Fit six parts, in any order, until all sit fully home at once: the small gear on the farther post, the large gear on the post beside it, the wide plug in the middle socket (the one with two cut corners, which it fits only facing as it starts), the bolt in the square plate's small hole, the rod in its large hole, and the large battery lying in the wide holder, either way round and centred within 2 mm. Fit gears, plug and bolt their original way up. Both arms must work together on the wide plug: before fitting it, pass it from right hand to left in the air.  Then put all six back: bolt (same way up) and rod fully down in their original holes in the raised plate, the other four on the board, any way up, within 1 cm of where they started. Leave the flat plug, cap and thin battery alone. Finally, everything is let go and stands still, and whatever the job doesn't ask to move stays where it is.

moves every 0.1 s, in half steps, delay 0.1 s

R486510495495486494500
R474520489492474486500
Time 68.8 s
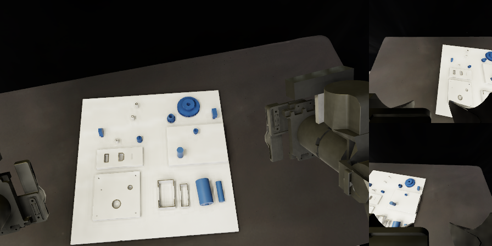C563 R546639317480568570596499528075 L427639287479571568597504525074

R464530485489462481500
R455544479482452476500
R454556474477448472500
R456562468473448470500
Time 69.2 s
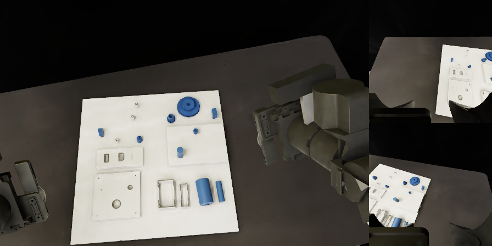C563 R541640317474571566589491545075 L427639287479571568597504525074

R458562464473446470500
R460560463473446470500
R460558463473446470500
R460558463475446469500
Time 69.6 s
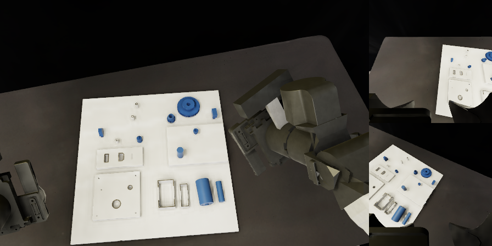C563 R535645314469578555577486563075 L427639287479571568597504525074

R461558461475446469500
R465558459473446467500
R466558461473448467500
R466558461473448467500
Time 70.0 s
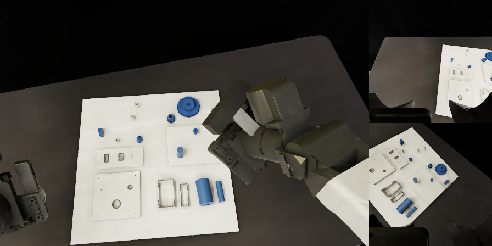C563 R529651311468585542557482580075 L427639287479571568597504525074

R467558459475448469500
R470556460475446469500
R472556459473446467500
R472554459473446467500
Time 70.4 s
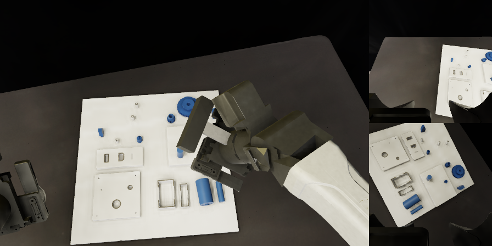C563 R523656308471591528534482592075 L427639287479571568597504525074

R473554460473448467500
R477552459473448467500
R484550462473448467500
R487548462473448467500
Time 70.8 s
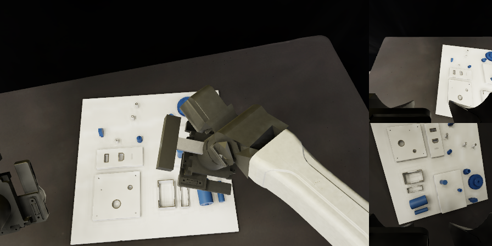C563 R516661305478597514506487599075 L427639287479571568597504525074

R490548463476454471500
R491550464477460472500
R498552467482472479500
R501552472485482484500
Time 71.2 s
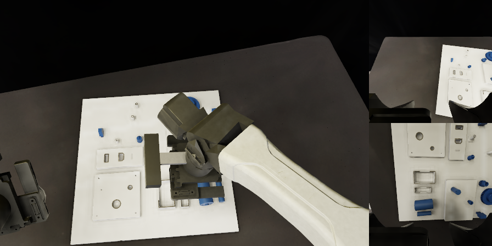C563 R513666303485599504486494599075 L427639287479571568597504525074

R505550476488490487500
R508552477488492487500
R507556480489494488500
R507558482490494487500
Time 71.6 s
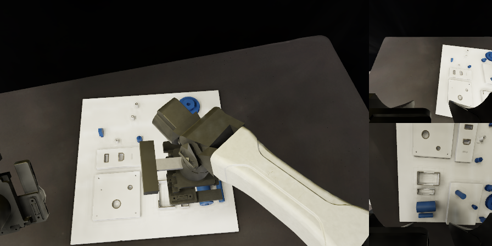C563 R513667302486599503484495599075 L427639287479571568597504525074

R506558485492494489500
R506558485492494489500
R506552485490494490500
R506546485490494490500
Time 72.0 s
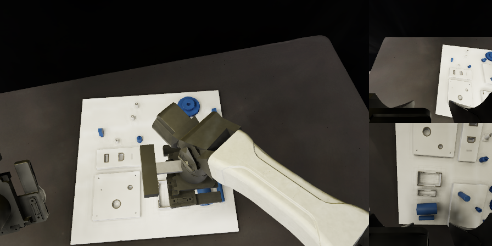C563 R513670302487599502484495599075 L427639287479571568597504525074

R506542485492494489500
R509540486492494489500
R509540486492494489500
R510540483490494490500
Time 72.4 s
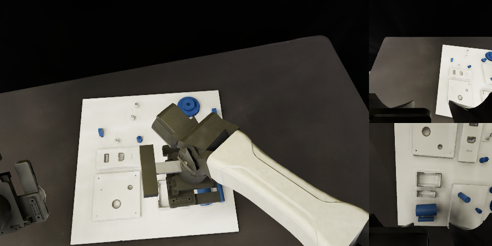C563 R512671302486599502484495599075 L427639287479571568597504525074

R508534484491496492500
R506518491495498494500
R500504497
hold
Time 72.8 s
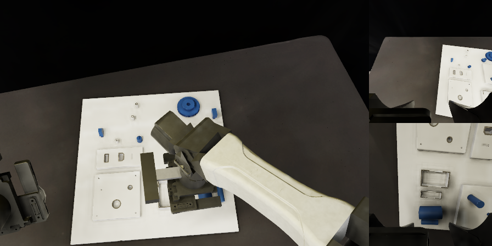C563 R514676300491600498482500598075 L427639287479571568597504525074

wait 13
R500508500
R498518501
R497526500
R499532498
R501534494500498497500
R501534494
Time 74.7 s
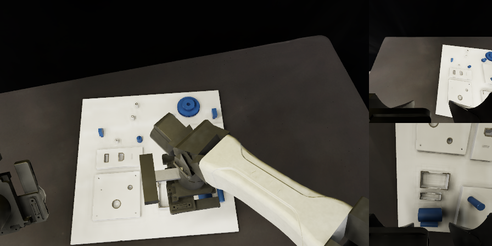C563 R513678299490600498481500598075 L427639287479571568597504525074

R500534497
R500534500
R503530500
R503524500
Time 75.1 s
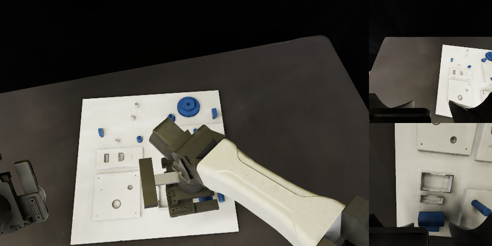C563 R512680299490600499480500598075 L427639287479571568597504525074

R504518499
R504516499
R506516498
R508516497
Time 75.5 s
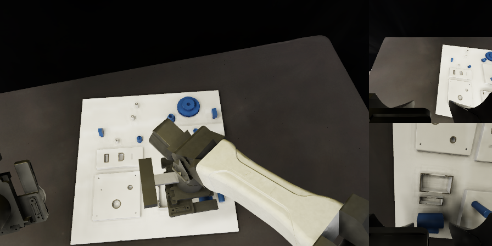C563 R512681299490599499480499598075 L427639287479571568597504525074

R505514496
R503510498
hold
hold
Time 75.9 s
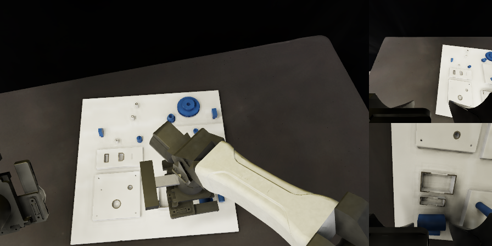C563 R513683299492600498480500598075 L427639287479571568597504525074

hold
hold
R502498499500500500495
R502498499500500500495
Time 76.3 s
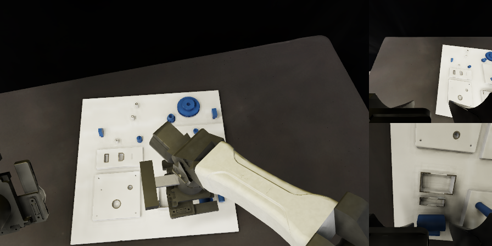C563 R513683299491600499480500598073 L427639287479571568597504525074

R500498500500500500491
R500498500500500500491
R500498500501500502491
R500498500501500502491
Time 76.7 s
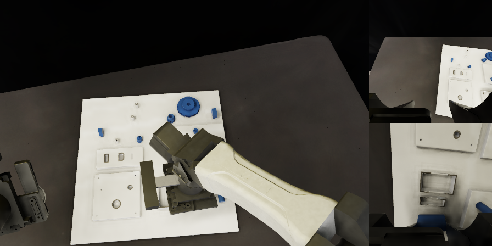C563 R513683299492600499480500598058 L427639287479571568597504525074

R500498500500500500495
R500498500501500502491
R500498500501500502495
R500482500501500502495
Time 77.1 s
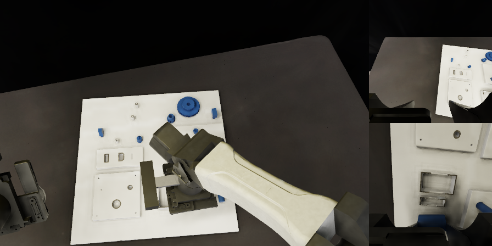C563 R513683299492600499481500598056 L427639287479571568597504525074

R501464502500500500495
R500448500500500500505
R500432500
R497422502
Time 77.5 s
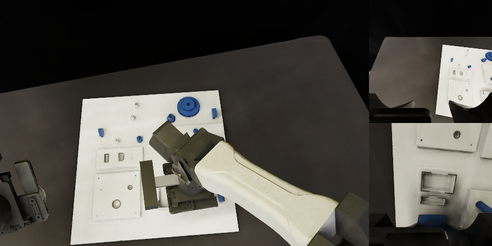C563 R513682299492600498481500598056 L427639287479571568597504525074

R500420500
R486430495
R474442492500502500500
R460456487500506500500
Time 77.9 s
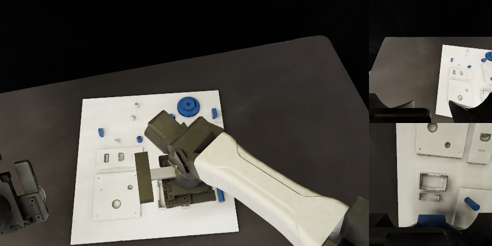C563 R510674300491600500481499598056 L427639287479571568597504525074

R455474486496510498500
R456492488494512495500
R458500491492512493500
R460498490492512493500
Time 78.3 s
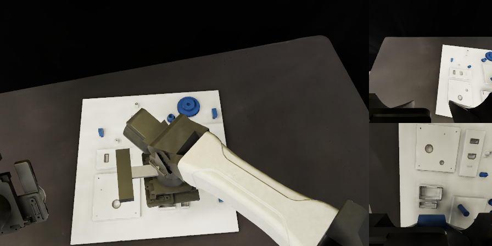C563 R502670300488599501483497598056 L427639287479571568597504525074

R460494490495512494500
R460496490496512495500
R464502489496512495500
R478502491495510494500
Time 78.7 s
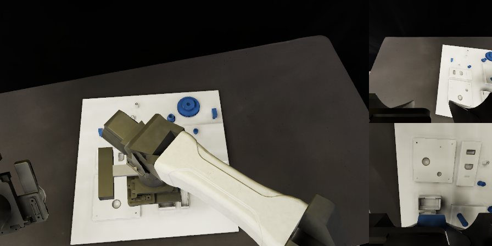C563 R493670299489599501487498599056 L427639287479571568597504525074

R488510494495508494500
R495514496496506495500
R496518495496504495500
R495518496
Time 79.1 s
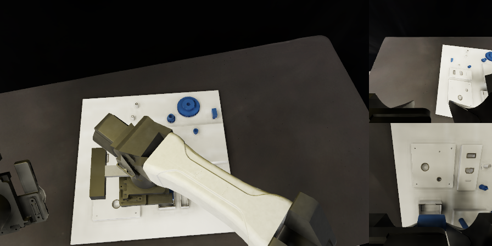C563 R491672298490599500490499600056 L427639287479571568597504525074

R495522496
R494524499
R496528501
R497530500
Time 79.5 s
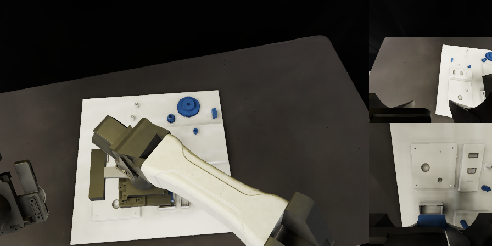C563 R490674298490600500491499600056 L427639287479571568597504525074

R497526500
R497520500
R496514501
R497512500
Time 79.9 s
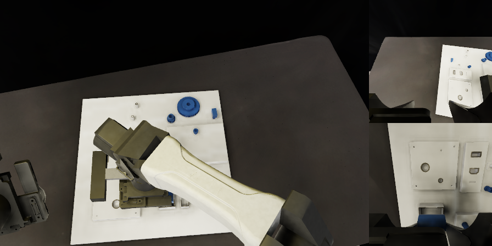C563 R490676298490600500491499600056 L427639287479571568597504525074

R497512500
R499512498
R500510500
R500506500
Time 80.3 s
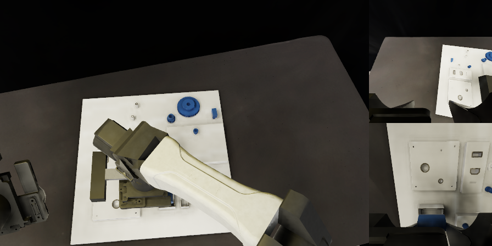C563 R490677298491600499491500600056 L427639287479571568597504525074

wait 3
R498502501
R498504504
R498508504
R500510503
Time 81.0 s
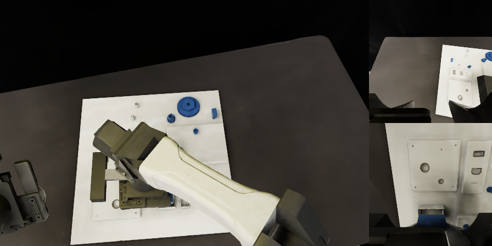C563 R490678298492600499491500600056 L427639287479571568597504525074

R500512503
R501514502
R504514505
R505516506
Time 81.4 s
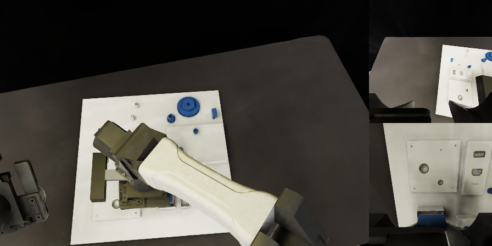C563 R490679298491600499491500600056 L427639287479571568597504525074

R503518508
R503518508
R503518508
R503516508
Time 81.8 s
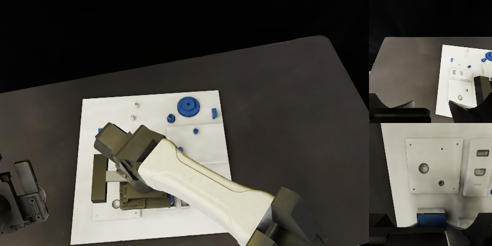C563 R490681298492600499491500600056 L427639287479571568597504525074

R502516503
R500516500
R500512500
R498506501
